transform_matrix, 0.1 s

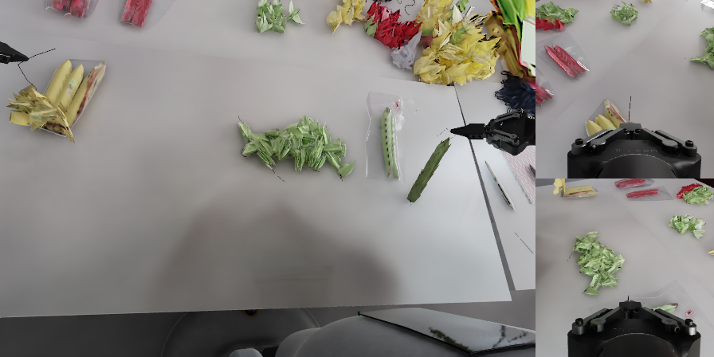R 441 -337 184, 34 65 -68, 88 -48 -1, 0. L 539 462 184, 37 -54 -76, -83 -56 -1, 0. Camera 135 204 715, 34 -23 -91, -7 -97 22
right matrix: 0.328 0.879 0.345 0.441 0.597 -0.476 0.646 -0.337 0.732 -0.006 -0.681 0.184; gripper: 0.000
left matrix: 0.422 -0.829 0.366 0.539 -0.633 -0.559 -0.535 0.462 0.648 -0.006 -0.761 0.184; gripper: 0.000

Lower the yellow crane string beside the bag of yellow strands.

right matrix: 0.339 0.871 0.355 0.466 0.598 -0.491 0.634 -0.343 0.726 -0.003 -0.687 0.170
left matrix: 0.448 -0.805 0.389 0.559 -0.603 -0.593 -0.533 0.462 0.660 0.004 -0.752 0.170
